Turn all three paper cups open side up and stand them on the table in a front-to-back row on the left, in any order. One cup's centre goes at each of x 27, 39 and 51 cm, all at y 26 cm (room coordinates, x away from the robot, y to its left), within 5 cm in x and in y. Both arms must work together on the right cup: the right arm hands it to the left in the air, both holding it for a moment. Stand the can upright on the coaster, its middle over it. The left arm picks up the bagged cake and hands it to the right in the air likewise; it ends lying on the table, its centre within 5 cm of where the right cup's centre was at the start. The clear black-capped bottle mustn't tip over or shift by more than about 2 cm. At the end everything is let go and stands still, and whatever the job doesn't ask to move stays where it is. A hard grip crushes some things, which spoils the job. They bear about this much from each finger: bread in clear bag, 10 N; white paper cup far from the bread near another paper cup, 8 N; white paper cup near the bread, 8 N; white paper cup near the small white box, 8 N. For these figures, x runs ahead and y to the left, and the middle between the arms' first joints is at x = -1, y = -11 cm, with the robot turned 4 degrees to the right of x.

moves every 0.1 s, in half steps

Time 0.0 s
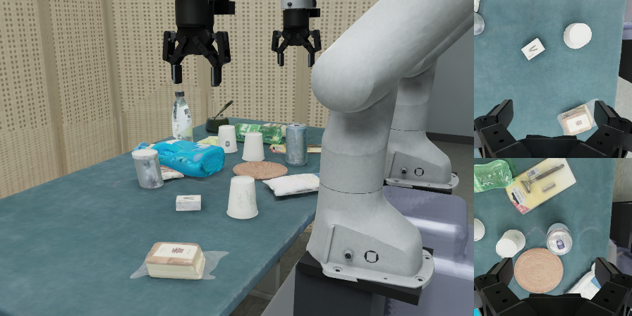C518 R545535583504600500586497450085e643447523 L480533473499600497586499450085e582447416

R488504499515496494489
R477510497530492489489
R452524490541490484489
R434538483544492481500
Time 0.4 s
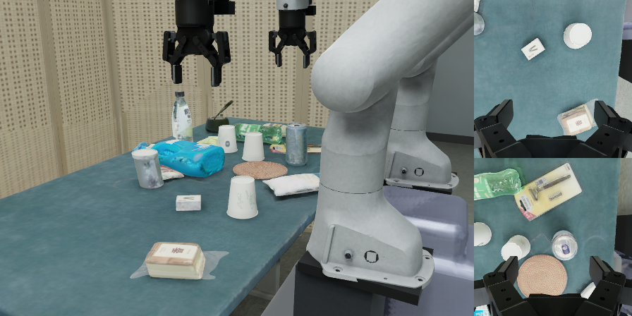C518 R541535582507599514588500453074e641446522 L480533473499600497586499450085e582447416

R430548485538492481500
R425562489535492480500
R420566496533492481500
R421562499530494483500
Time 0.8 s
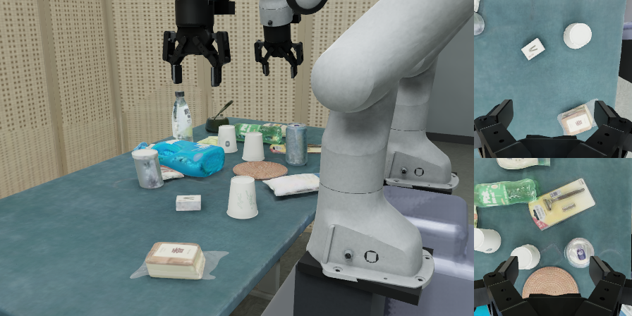C518 R532542579513593534591502458074e631443523 L480533473499600497586499450085e582447416

R422568501530494485500
R421572504532494484500
R427572503530496485500
R432582504530494485500
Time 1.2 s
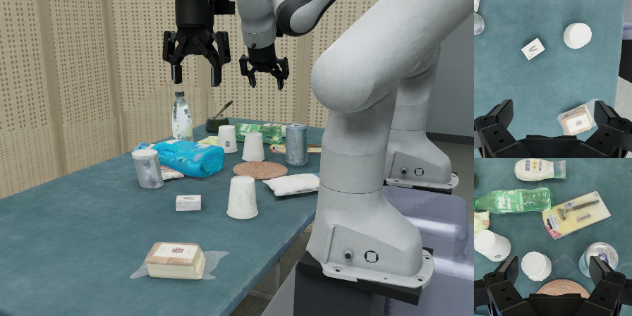C518 R522550579518584551592503462074e615440529 L480533473499600497586499450085e582447416

R435590506530494485500
R445588509529496485500
R455594511528496484500
R461594515528496484500
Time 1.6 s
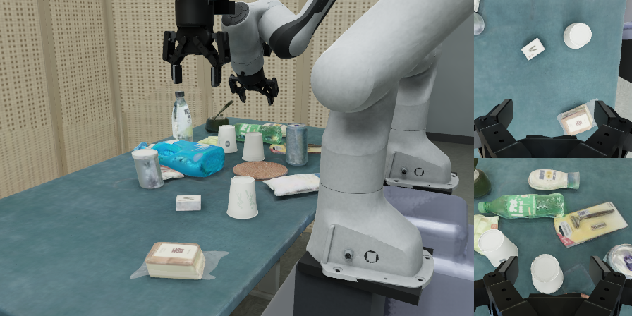C518 R516561580521573565594503467074e597441539 L480533473499600497586499450085e582447416

R466592517529496485500
R474572509519498489500
R478562505520498491500
R481550506521498493500
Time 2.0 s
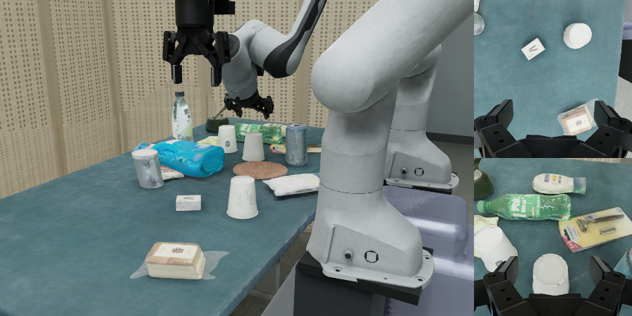C518 R514571583524565572595500468074e584445548 L480533473499600497586499450085e582447416

R485540506523496492500
R487538506519496494500
R490536507517496495500
R489534509515498495500
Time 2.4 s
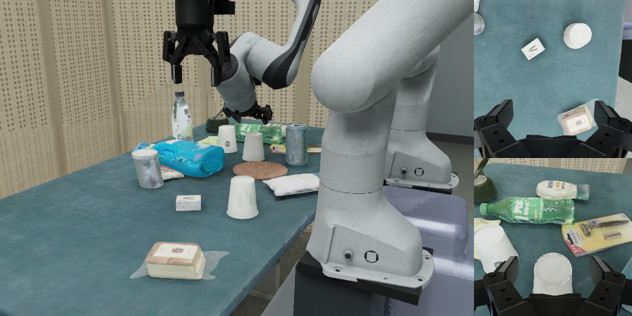C518 R514576583524557579596500471074e575449552 L480533473499600497586499450085e582447416

R491526508512498497500
R490524507508500499500
R492524508506500499500
R492524508
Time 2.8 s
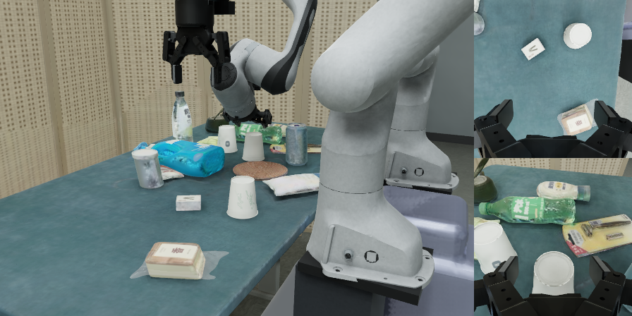C518 R513579584525555580596499471074e572451554 L480533473499600497586499450085e582447416

R492522508
R493518505
R493516503
R492512501
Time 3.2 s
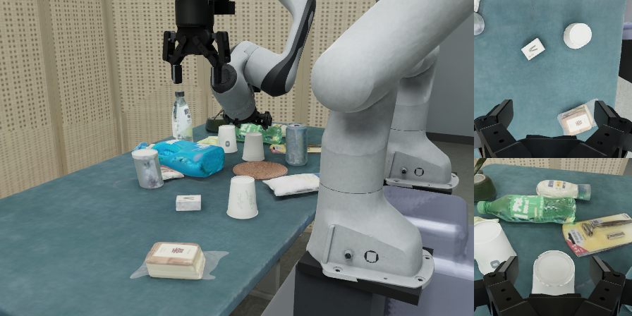C518 R514580585525555580596499471074e571452554 L480533473499600497586499450085e582447416

R492510501
R492510501
R494510501
R496510502
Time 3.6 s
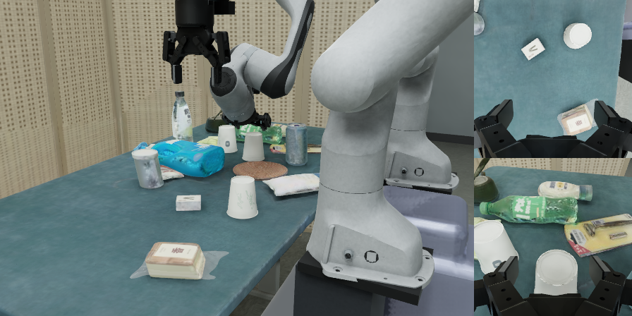C518 R513581585524553581596500471074e570453554 L480533473499600497586499450085e582447416

R498506501
hold
hold
R500494500
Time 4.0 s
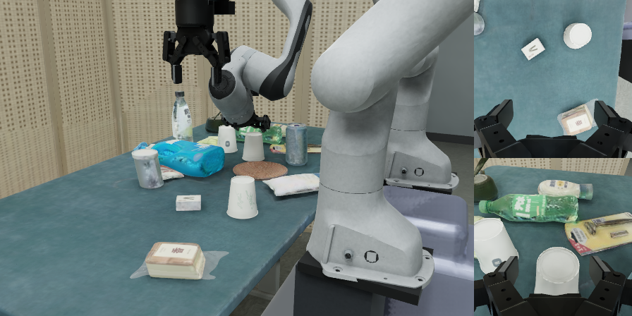C518 R512582585525553581596500471074e568454555 L480533473499600497586499450085e582447416

R500494500
R501496502
R503496501
R503496501
R503496501
R503496501
R503496501
R503496501
R503496501
R503496501
R503496501
R503496501
R503496501
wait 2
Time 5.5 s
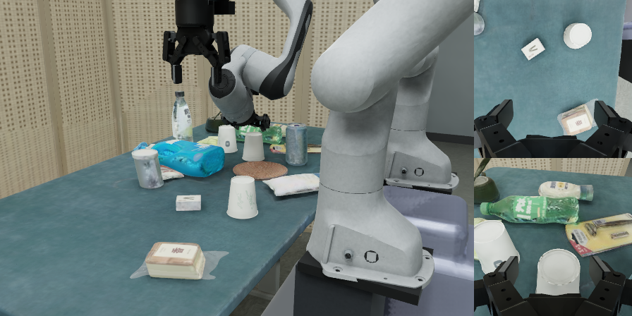C518 R512581585524553581596500471074e569454555 L480533473499600497586499450085e582447416

hold
hold
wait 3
R504514509
R507524521
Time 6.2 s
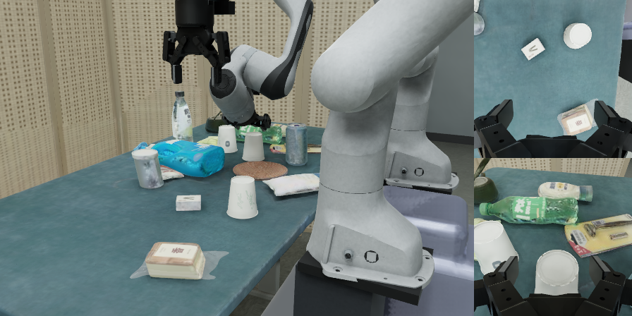C518 R513581585524552582596500471074e569454555 L480533473499600497586499450085e582447416

R516542541
R520558557
R522564556
R521566548
